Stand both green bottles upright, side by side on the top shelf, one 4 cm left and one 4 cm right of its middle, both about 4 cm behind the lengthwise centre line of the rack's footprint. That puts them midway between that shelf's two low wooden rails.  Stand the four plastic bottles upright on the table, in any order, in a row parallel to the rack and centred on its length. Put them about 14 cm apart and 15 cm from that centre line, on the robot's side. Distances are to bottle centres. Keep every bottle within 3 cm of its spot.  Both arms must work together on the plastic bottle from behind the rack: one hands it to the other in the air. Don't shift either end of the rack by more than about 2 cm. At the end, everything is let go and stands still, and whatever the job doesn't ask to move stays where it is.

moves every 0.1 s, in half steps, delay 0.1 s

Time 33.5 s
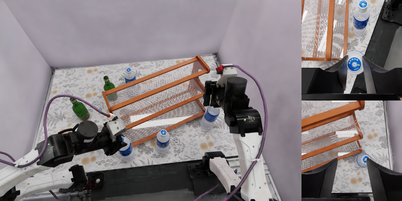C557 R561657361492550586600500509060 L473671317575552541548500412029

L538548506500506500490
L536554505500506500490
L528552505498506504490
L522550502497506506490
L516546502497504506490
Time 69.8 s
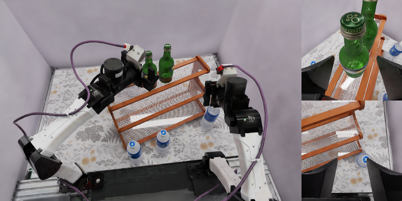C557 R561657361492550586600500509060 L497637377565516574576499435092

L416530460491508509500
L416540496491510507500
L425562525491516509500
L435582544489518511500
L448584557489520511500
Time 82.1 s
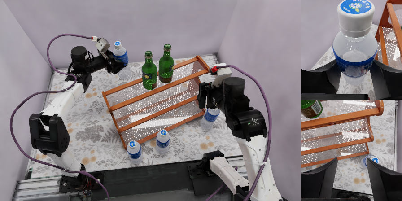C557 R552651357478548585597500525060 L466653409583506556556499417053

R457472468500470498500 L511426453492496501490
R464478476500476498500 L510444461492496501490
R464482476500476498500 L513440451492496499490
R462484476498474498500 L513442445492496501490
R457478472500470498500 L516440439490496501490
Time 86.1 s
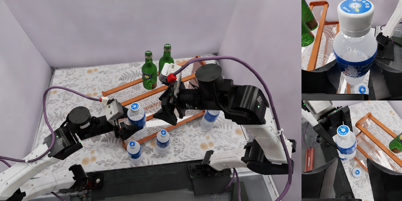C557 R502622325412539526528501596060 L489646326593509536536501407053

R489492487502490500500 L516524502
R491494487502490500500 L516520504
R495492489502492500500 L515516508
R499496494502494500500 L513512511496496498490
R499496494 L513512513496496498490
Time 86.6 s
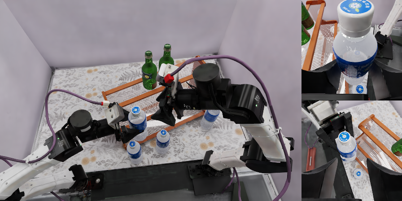C557 R500621324411539522525501597060 L489648324593509535535501406053

R499498494 L513514511496496498490
R501498494 L513514511496496498490
R500498496 L511514511496496498490
R500498496 L509510509
L510506505
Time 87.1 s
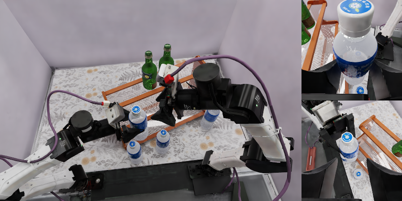C557 R500621323410538521523500597060 L490649325593508536536500407053

L508504503
L504504500
hold
hold
hold
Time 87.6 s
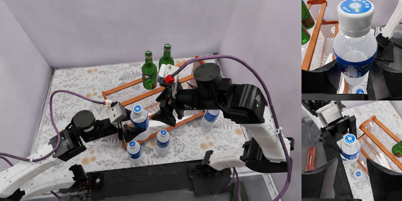C557 R500620323410538521523500597060 L491649326593508536537499407053

R472512503
R449520505
R435528510
R446522519500506500500
R453516526500510502500
R459506524501510506500
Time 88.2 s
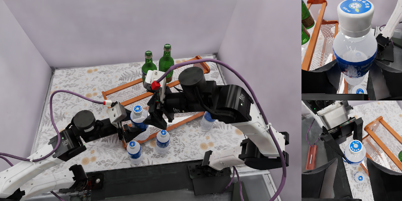C557 R492625322410541516518500598060 L491650326593508536537499407053

R462508520499510506500
R462510518500508504500
R468508517498508504500
R472508517498508504500
R474508516498510504500
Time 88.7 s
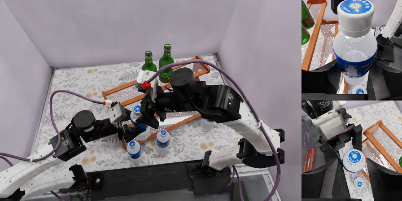C557 R487626323410540517518499598060 L491650326593508536537499407053

R474510516498508504500
R477510514498508504500
R478510516498508502500
R481508514498508502500
R485506513498508502500
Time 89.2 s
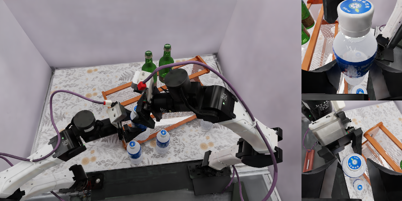C557 R484627324410540517518499598060 L491650326593508536537499407053

R489504513498508504500
R493500511498508504500
R493500511498508504500
R495502512498508504500
R495502512498508504500
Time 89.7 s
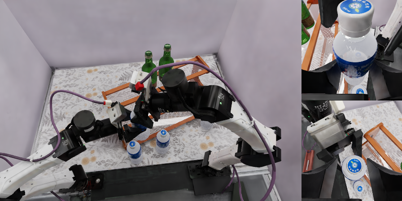C557 R483628324410540517518499598060 L491650326593508536537499407053

R497502510498508502460
R499498506498506502460
R502494502500504502460
R500496500500502502472
R500496500500502502472
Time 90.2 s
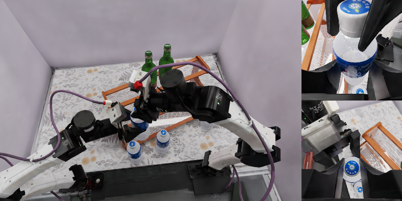C557 R482629325410540520521500598029 L491650326593508536536499407053

R500494500500502502472
R500496500
R502496500
R502496502
R502496502
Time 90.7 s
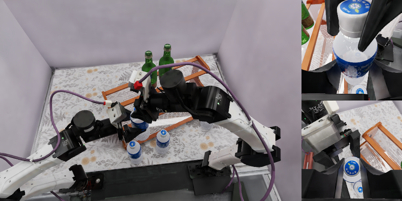C557 R482628325410540520522500598029 L491650325593508536536499407053

R502496500
R500496500
R500496500
R502496500
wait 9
L500500500498500502540
L500500500498500502540
L500500500498500502537
R496488498504496504490 L500518500495500508500
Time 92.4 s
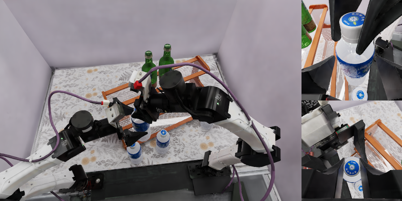C557 R483630326412542522524501597029 L491646325593503536536500407090

R492476497505494509490 L479530492491500511500
R492476497505494511490 L457530484491500513500
R490476497505494511490 L433524469491502513500
R492476497505494511490 L417518462491502513500
R492478495503494508490 L424524458488504515500
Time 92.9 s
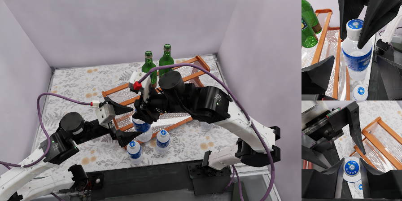C557 R483631326412543522525501597029 L484642324592500539539501408092

R496484496503494506490 L430524453486506517500
R498490496 L435522449486508517500
R500492498 L440524452484508519500
R518496524502508500490 L451510463484510519500
R538500548502518500490 L463492472484510519500
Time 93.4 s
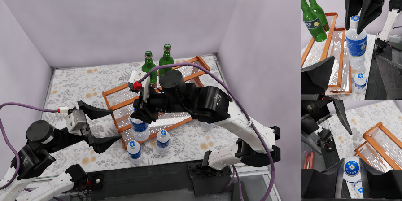C557 R482629325410540520522500598029 L468635317591496541541503409092

R553506571500528500490 L478494482482512518500
R566512583500534498490 L493506487480516518500
R566524583500534496490 L505528492478518518500
R541528556499524494490 L511542495478516518500
R539538552497522494490 L511544493481514514500
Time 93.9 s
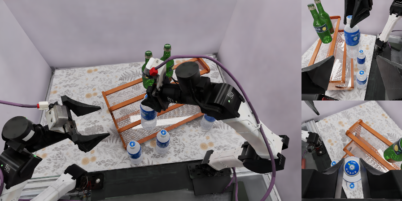C557 R492627337414536536538499592029 L462625316591497542542504409092

R543542550495524493490 L509542491483512512500
R560546564495530493490 L507540493483508512500
R549534553496526496490 L506538497485508513500
R552538539498526496490 L506538499485506511500
R555546530498524498490 L506536503485504511500
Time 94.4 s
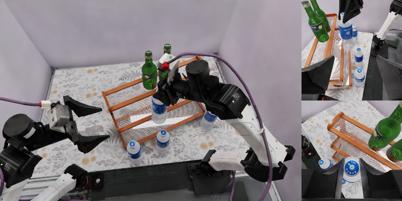C557 R502631346421538548551499586029 L463626314592501538538502408092

R571558533496530498490 L504530502487502507500
R559548530494526495490 L502522500491502505500
R554550521496526498490 L502512500
R551558513496524498490 L500506498
R563580512492528495490
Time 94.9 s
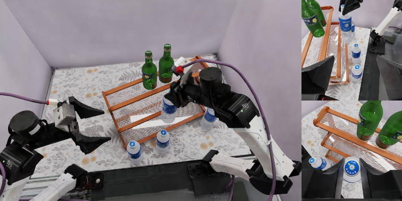C557 R513637349427536558561499579029 L464630314593506536536498407092

R555566513490526495490
R553562511492526495490
R549570509492526497490
R558592506490530495490
R548578507488526495490
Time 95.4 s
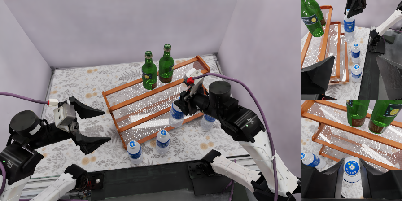C557 R523646347433535565569498572029 L464630314593507536536498407092

R545574508490526497490
R543578510490528499490
R549600509488530497490 L500496500
R539584508488526497490 L500496500
R534578517490526497490 L500496500
